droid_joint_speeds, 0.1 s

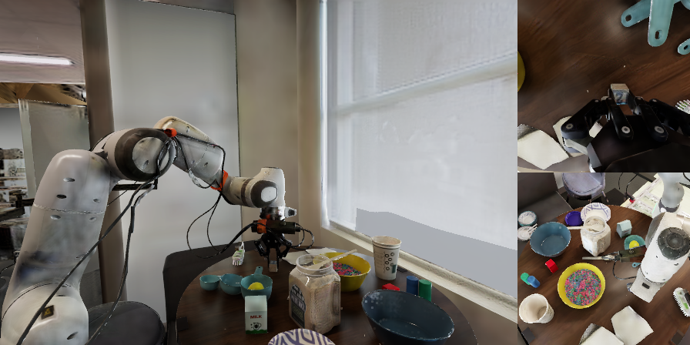R joints 18 16 1 -106 -2 121 -32, 587 202 23, 0 0 -100, -80 60 0, 28. Camera 158 -562 416, 44 89 -7, 90 -44 -2

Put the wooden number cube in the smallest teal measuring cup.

[0.01, -0.08, 0.00, 0.09, 0.00, -0.18, 0.01, 1.00]
